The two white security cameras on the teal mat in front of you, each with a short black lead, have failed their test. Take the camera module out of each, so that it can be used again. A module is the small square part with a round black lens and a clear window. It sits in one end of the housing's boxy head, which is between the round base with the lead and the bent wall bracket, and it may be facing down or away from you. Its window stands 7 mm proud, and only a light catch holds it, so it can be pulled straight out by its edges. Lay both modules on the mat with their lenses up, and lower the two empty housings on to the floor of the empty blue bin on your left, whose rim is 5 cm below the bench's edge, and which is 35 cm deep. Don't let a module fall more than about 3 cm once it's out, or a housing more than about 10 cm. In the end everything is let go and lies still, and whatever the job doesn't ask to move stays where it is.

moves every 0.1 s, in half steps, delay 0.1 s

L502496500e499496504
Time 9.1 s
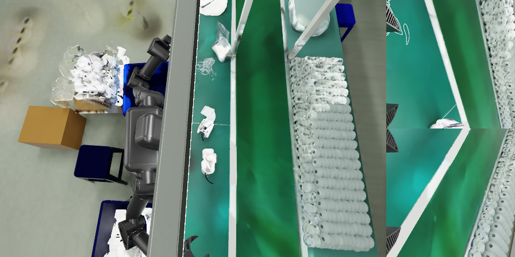C574 R515795183569557545556499417094e417799204 L502796451573559464454502411095e410801419

L509488504506502501500e497484514
L519476506516504503500e494468527
L530464504522506503500e492450539
L544454495526510503500e494434548
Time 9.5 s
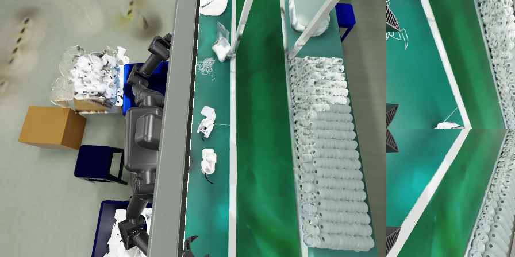C574 R515795183569557545556499417094e417799204 L505792452572561467453508412095e409797423

L557452482530516504500e502420556
L573454464532520505500e514408560
L586462443531524507500e528398559
L596476414529528508500e545394557
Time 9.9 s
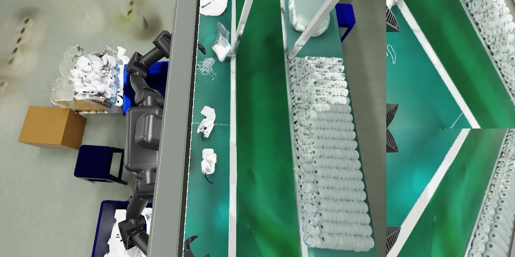C574 R515795183569557545556499417094e417799204 L519782447567569473444525421095e411780434

L602494387527534508500e565394551
L598516359523538509500e581400540
L589540331516540510500e600410530
L572562307510542512500e615424516
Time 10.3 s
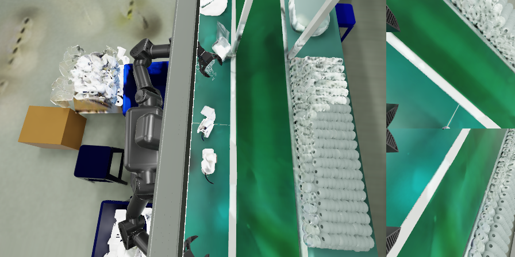C574 R515795183569557545556499417094e417799204 L540781422558576471426534442095e426760443

L549582290505542515500e626442504
L522594284501540516500e631462491
L492602281496540518500e627480478
L464604286492538519500e623500469
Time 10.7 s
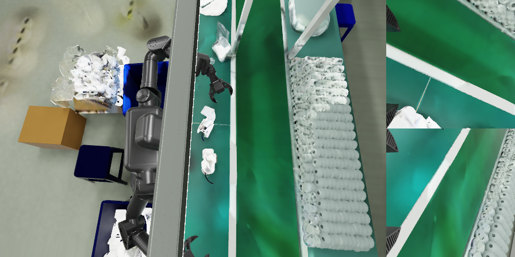C574 R515795183569557545556499417094e417799204 L550797380541581458410528466095e451749443

L441596297488532520500e612514463
L425584314488528520500e599524458
L418568337488526518500e585530457
L417554364488522516500e570532458
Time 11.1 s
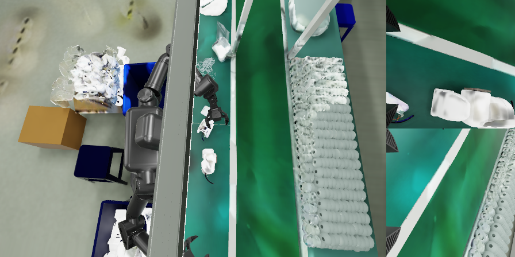C574 R515795183569557545556499417094e417799204 L539815340520581445402514485095e473751436

L425540394491516514500e553530464
L441526422492512510500e537524471
L465514456494508507500e520516484
L483506482e508506493
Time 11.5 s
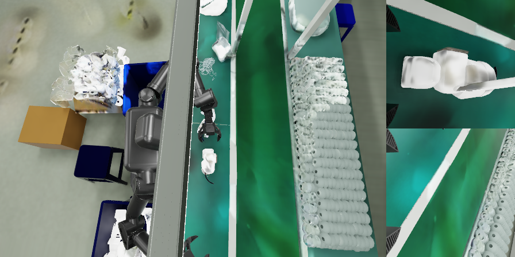C574 R515795183569557545556499417094e417799204 L526822320508578438400506495095e483756429

L495502495
hold
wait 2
L499506494502500500493
L501514488502500500493
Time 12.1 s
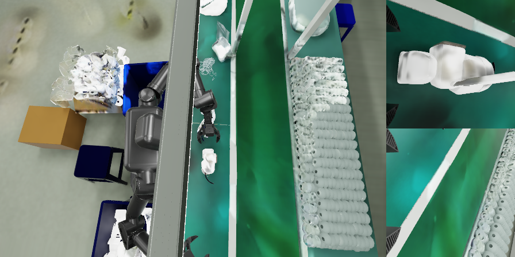C574 R515795183569557545556499417094e417799204 L525822318506578438400504496094e484757428

L501520488502500500494
L499522487
L499520487
L501520488
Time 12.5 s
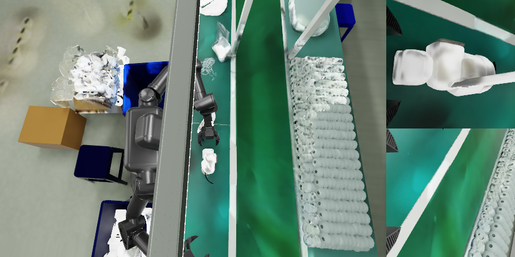C574 R515795183569557545556499417094e417799204 L525825315506579438400505496088e487758426

L503522488
L501520488502500502500
L499520487
L501520488
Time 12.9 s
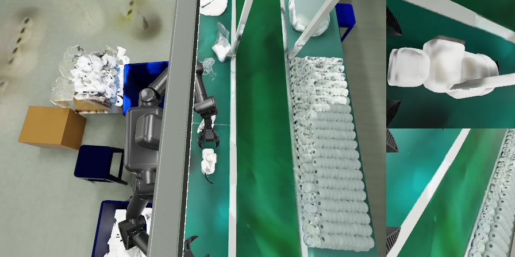C574 R515795183569557545556499417094e417799204 L525829313506579439400504496088e489760424

L500522490
L501522488502500502500
L501520486
L501520488
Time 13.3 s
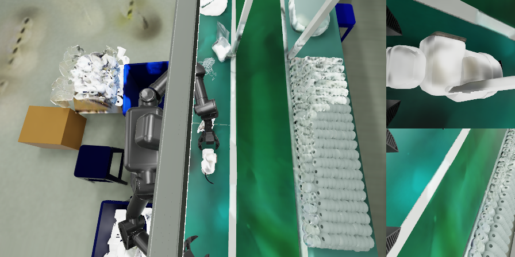C574 R515795183569557545556499417094e417799204 L525833310505579439400503496088e491762421

L501514494
L499512494
L502512492
L500514492502500502500
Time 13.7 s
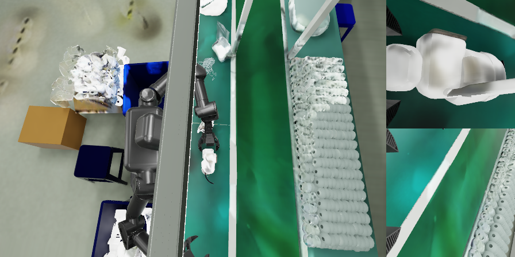C574 R515795183569557545556499417094e417799204 L525835308505579439400503496088e493763419

L500512492
L499512494
L498512498
L500510498
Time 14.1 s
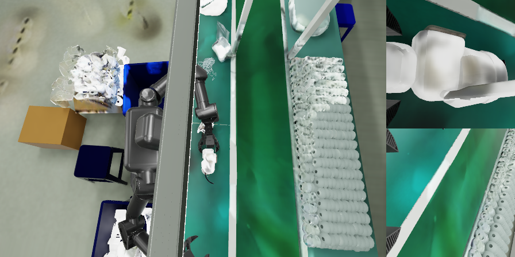C574 R515795183569557545556499417094e417799204 L525837307504580440400502496088e494764418

L503506497
L500504498500500500460
L500504500500500500460
L500502500500500500460
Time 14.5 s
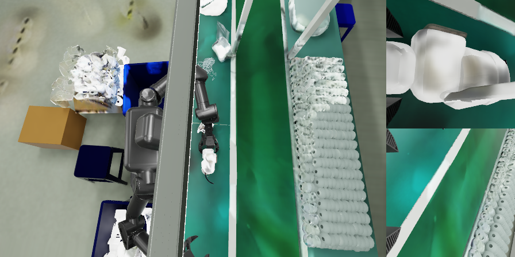C574 R515795183569557545556499417094e417799204 L525838306504580440400502496074e495765417

L500502500500500500460
L500502502500500500460
L500502502500500500460
L500502500500500500460
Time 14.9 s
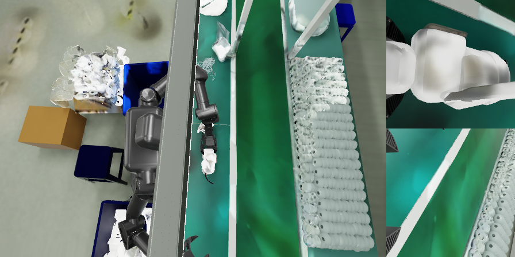C574 R515795183569557545556499417094e417799204 L525838306504580440400502496062e495765417

L500492500
L500482500
L500474500
L502466498
L505474497
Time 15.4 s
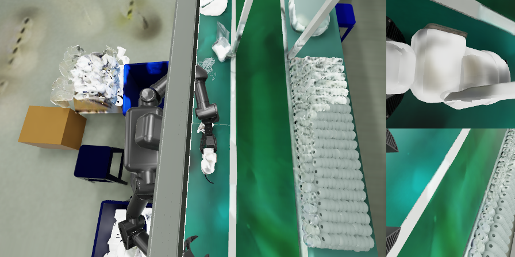C574 R515795183569557545556499417094e417799204 L525836307503580440400501496062e495764417

L503486497
L500492498
L500492498
L502492498
L503492497
L502494498
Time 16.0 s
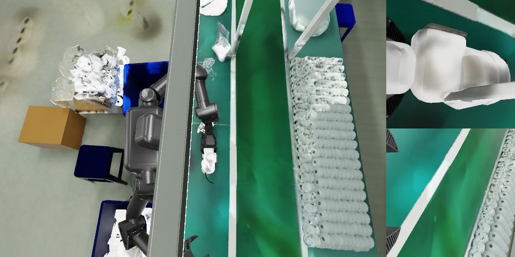C574 R515795183569557545556499417094e417799204 L525834307504580440400502496062e495763417

hold
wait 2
L505494495502506490490e505490495
L515480487508518463490e515462489
L518458473512534433490e523430480
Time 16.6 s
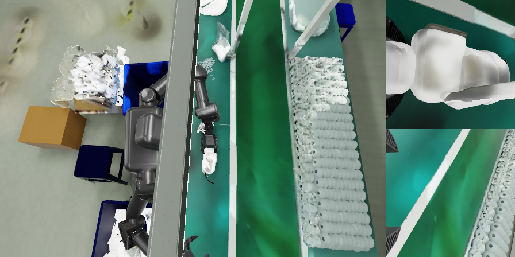C574 R515795183569557545556499417094e417799204 L527833306508581441400509499062e495760417

L508434463511546419490e524406474
L492426459509550420490e516398475
L478434469506544432490e507408477
L475458482505530458490e501438484
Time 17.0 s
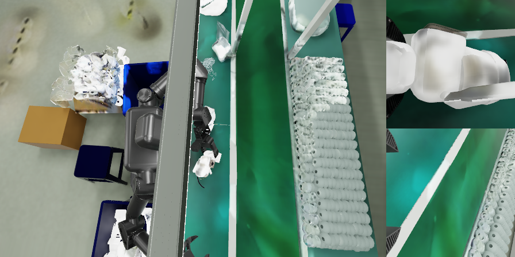C574 R515795183569557545556499417094e417799204 L529819298533572439425559529062e499744413

L486488497503512484490e499474494
L498498500
hold
hold
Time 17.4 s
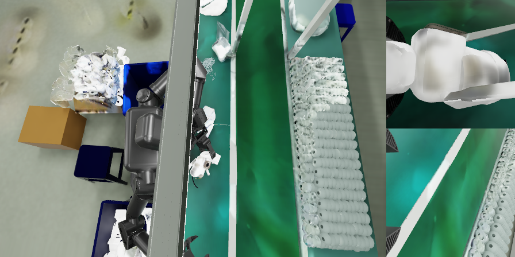C574 R515795183569557545556499417094e417799204 L526816297536569437435567536062e499738411

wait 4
R502498500e501496496
R504492501498496502500e503488488
R507484504497492505500e505474475
R513476507496490507500e508460463
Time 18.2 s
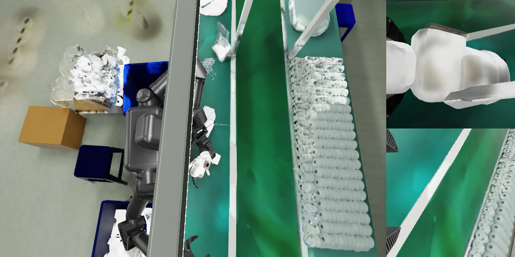C574 R516794183567558546557498418094e418797202 L526816297537569437435567536062e499738411

R518470510494488509500e512448455
R523468515493484513500e517436448
R528466524492482517500e526424444
R534464534492480519500e536416446
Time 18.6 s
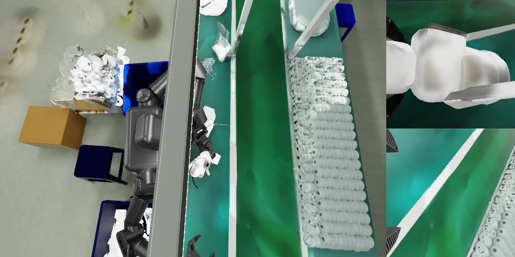C574 R520787187558565550566500425094e421786193 L526816297537569437435567536062e499738411

R537466547492476519500e548410449
R540472560493474523500e559406455
R542478572495472525500e573404463
R543484585494470527500e586404471
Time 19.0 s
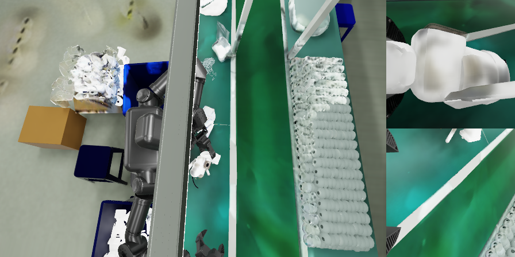C574 R528781198537574556578508437094e432768183 L526816297537569437435567536062e499738411

R541496597494472529500e597410484
R536506610495470532500e607416496
R528514618497468534500e614426510
R518522625496470536500e618438523
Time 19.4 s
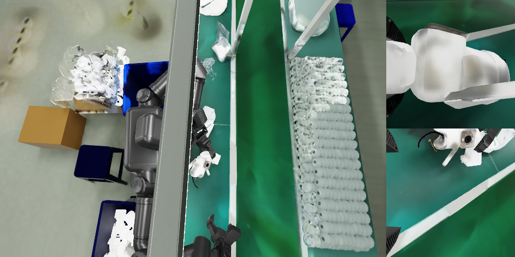C574 R536780219508581558586524455094e452750181 L526816297537569437435567536062e499738411

R507530630496470536500e617450535
R497536630498470536500e615462545
R485540626498474536500e608476552
R476540622499476535500e600488558
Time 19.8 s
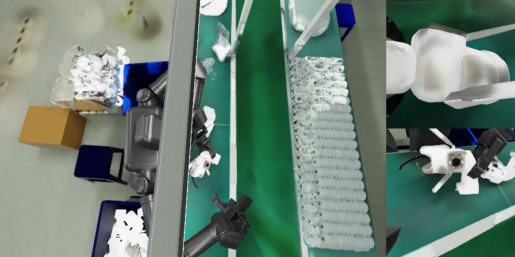C574 R536785246474579555585546474094e476740188 L526816297537569437435567536062e499738411

R469536614500476531500e589496560
R466534603500478531500e579504560
R464530591498480526500e569508558
R463526578499484522500e556510553
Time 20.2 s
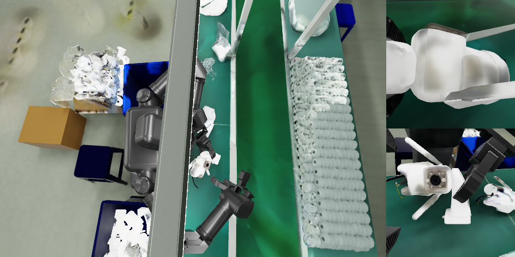C574 R530793269448571548576564487094e493739200 L526816297537569437435567536062e499738411

R468520563500488518500e542510542
R476514544499490514500e530508533
R486508526500494508500e518506520
R494502509e505502505
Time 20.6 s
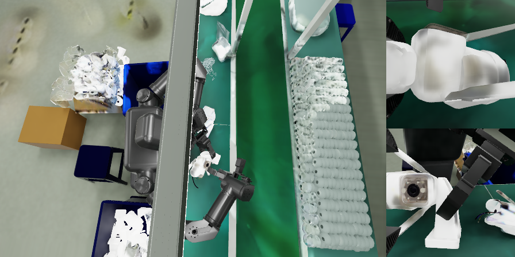C574 R524796281436564543568573493094e502740208 L526816297537569437435567536062e499738411

hold
hold
hold
hold
R501504506502500498467
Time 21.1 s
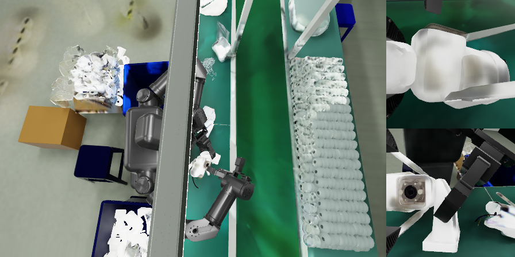C574 R523796281436563543568573493094e502741209 L526816297537569437435567536062e499738411

R500508510502500498467
R497508512502498498472
R497508512505498497486
R494508511
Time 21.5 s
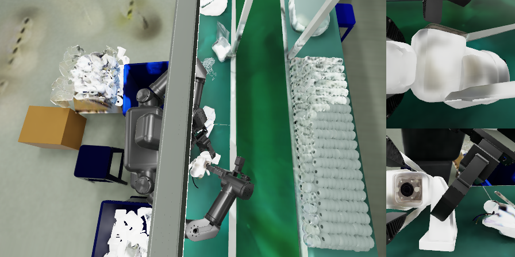C574 R523798283436564544569572495063e502741209 L526816297537569437435567536062e499738411

R491508506e500492502
R491508506e500490502
R491508504
R489508506
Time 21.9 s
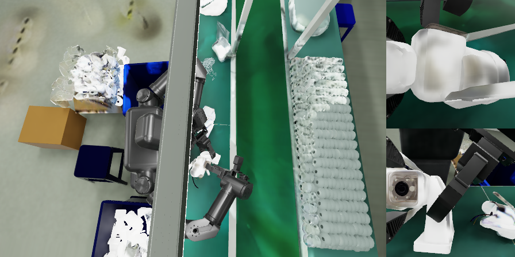C574 R522799284437563545569572496062e502741208 L526816297537569437435567536062e499738411

R489510506
R491508506
R493504505
R496502501500498502460
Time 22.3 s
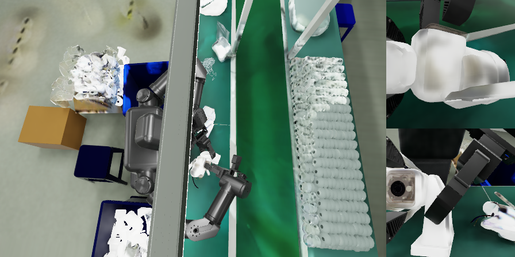C574 R520801286437564544569572496062e502742208 L526816297537569437435567536062e499738411

R498500502500498500460
R498502502500500500460
R500502500500500500460
R498500500500500500460
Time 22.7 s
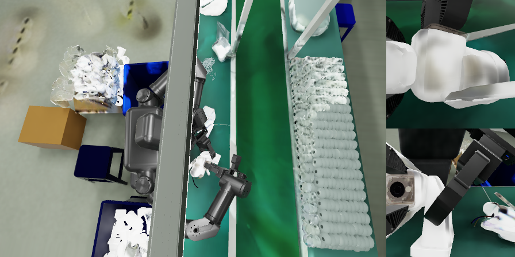C574 R520801286436563544569572496044e502742209 L526816297537569437435567536062e499738411

R498500500500500500460
R505494495
R512488492
R517484489
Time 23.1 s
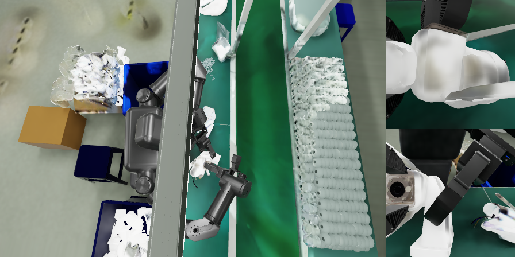C574 R520800285436563544569572496044e502742209 L526816297537569437435567536062e499738411

R519484490
R519486490
R519486490
R517484489
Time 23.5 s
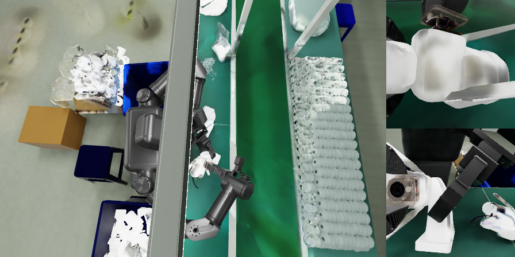C574 R524797283436563544569572496044e502740209 L526816297537569437436567536062e499738411

R517484489e501474506
R511492494e501478506
R507498495
hold
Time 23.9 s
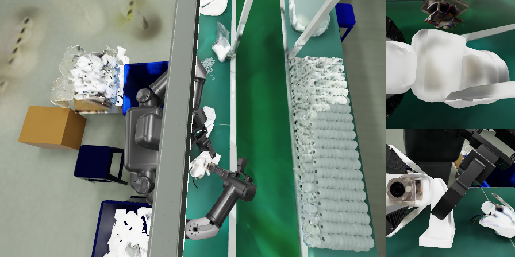C574 R526795281436563544569572496044e502737210 L526816297537569437435567536062e499738411

hold
hold
R506506491497500497490e498498498
R518526463490502488490e488494487
R533552423483504476490e474492470
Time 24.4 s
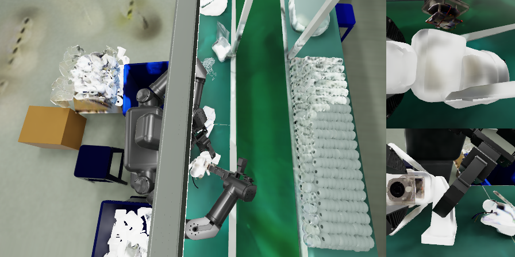C574 R527796280438566543571571495044e501736209 L526816297537569437435567536062e499738411

R544570383475504466490e458492456
R544580354469502463490e448494448
R539582337468498460490e438498444
R529584328470496461490e429504442
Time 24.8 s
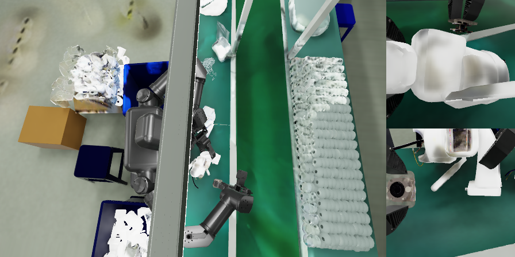C574 R537811254458586529586548483044e493735200 L526816297537569437435567536062e499738411

R517580334471492463490e422512442
R503578351475488466490e421522446
R491574381480484471490e424530453
R482572412487482475490e428534462
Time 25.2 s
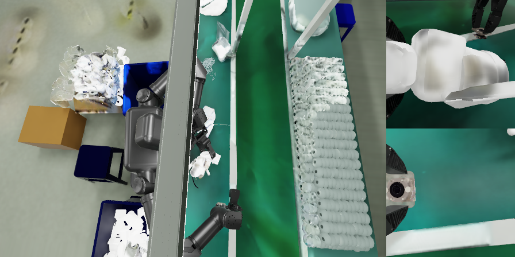C574 R541828221483598507597518483044e478738189 L526816297537569437435567536062e499738411

R479566444492482480490e437536470
R480554469495484485490e449534479
R484542488499486487490e462528486
R490524498500492492490e477518491
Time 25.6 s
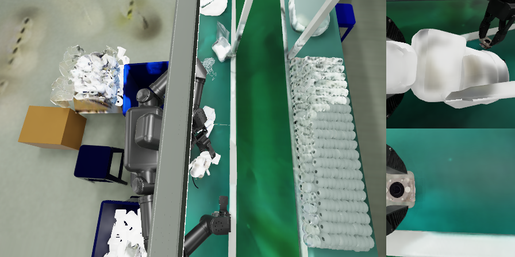C574 R538840210498600500600502495044e467745184 L526816297537569437435567536062e499738411

R496510501e491508496
hold
hold
hold
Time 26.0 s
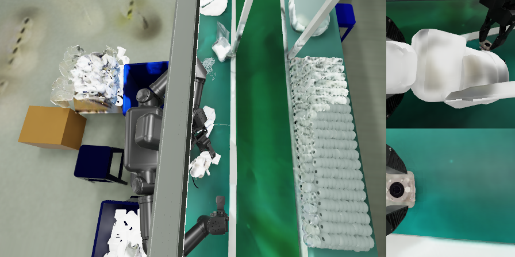C574 R537842210500600500600500497044e464747183 L526816297537569437435567536062e499738411

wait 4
R500504500
R500508500
R498512500
R500514500
R500512500
